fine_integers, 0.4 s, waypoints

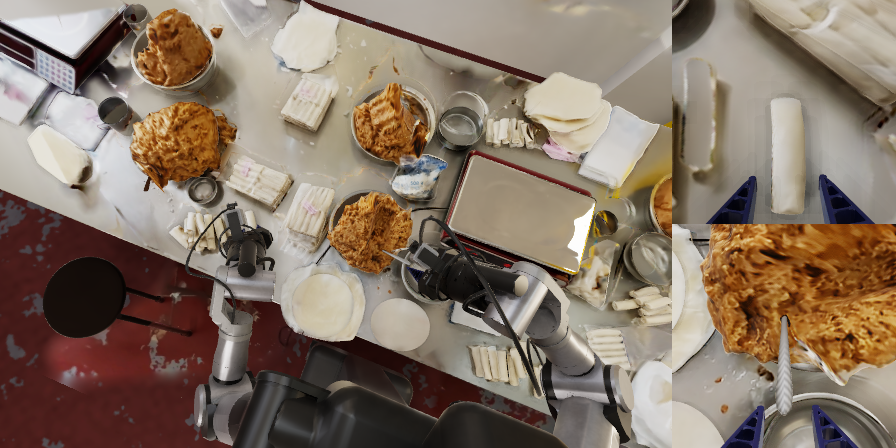R 348 54 156, 12 56 -82, 98 -21 1, 29. L 295 491 41, 52 39 -77, 60 -80 0, 38. Camera 197 198 992, 20 8 -98, 36 -93 0
34760,5360,15557,-20802,-16921,-6642,2897,29540,49100,4110,-26216,-8773,-9576,3786

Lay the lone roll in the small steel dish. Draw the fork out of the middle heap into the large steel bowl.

34778,6822,13236,-20881,-16849,-6630,2844,30925,50028,1676,-26248,-8771,-9526,3446
